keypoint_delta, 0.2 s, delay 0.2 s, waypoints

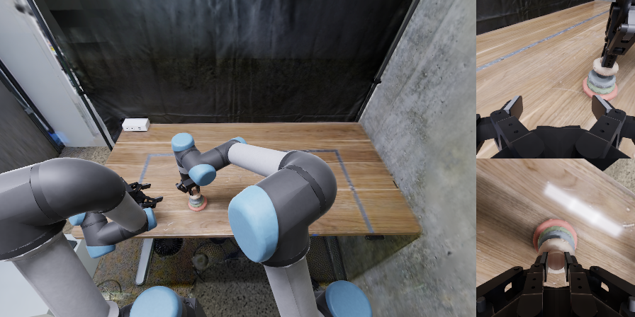R -187 827 572, 0 100 0, -85 0 -53, 20. L -348 814 555, 60 50 63, 72 1 -69, 85. Camera 930, 0 74 68, 100 0 0

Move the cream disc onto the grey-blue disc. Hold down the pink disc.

R499514499484500490518500511 L501500499502500498495500503
